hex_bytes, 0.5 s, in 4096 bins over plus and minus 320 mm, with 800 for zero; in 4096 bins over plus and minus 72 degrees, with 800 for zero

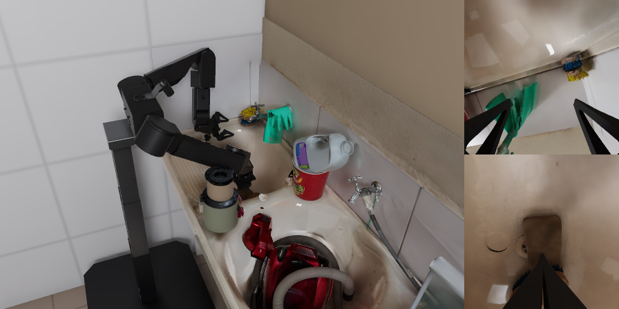R 68 1341 1641, 8 97 23, 87 -18 47, 0. L -15 1062 1797, 87 34 35, -26 -29 92, 99. Camera 1393, 0 56 83, 100 0 0

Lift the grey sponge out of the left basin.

7E77FF85A7E27F880EFFF800800800800800800020
